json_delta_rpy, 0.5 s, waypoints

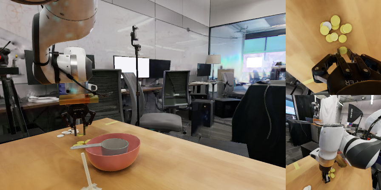R 546 321 34, 1 4 -100, -91 42 0, 27. Camera 260 -366 285, 69 71 -14, 72 -69 -2

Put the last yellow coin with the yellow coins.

{"arm": {"position": {"x": -7.6, "y": -28.0, "z": -8.2}, "rotation": {"roll": -2.1, "pitch": 1.4, "yaw": 4.9}, "grip": 0.22}}
